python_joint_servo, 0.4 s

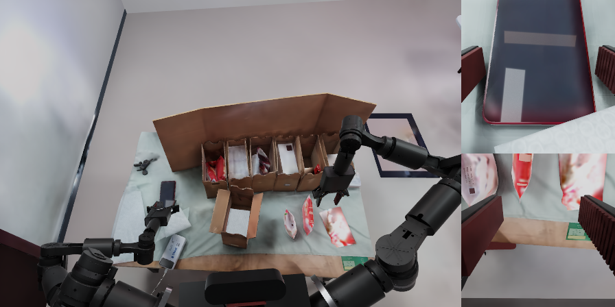R joints -17 14 43 -118 111 104 69, 314 -366 268, -11 -4 -99, 0 -100 4, 63. L joints 70 54 -26 -115 13 77 -99, 475 334 11, 71 -1 -71, -2 -100 -1, 85. Camera -102 14 1300, 55 -1 -84, -6 -100 -3
right.servo_j([-0.292, 0.237, 0.751, -2.053, 1.942, 1.823, 1.198])
right.gripper.move(0.063)
left.servo_j([1.214, 0.948, -0.455, -2.007, 0.221, 1.349, -1.732])
left.gripper.move(0.085)

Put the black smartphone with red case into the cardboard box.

right.gripper.move(0.064)
left.servo_j([1.247, 0.983, -0.491, -1.988, 0.243, 1.343, -1.702])
left.gripper.move(0.086)
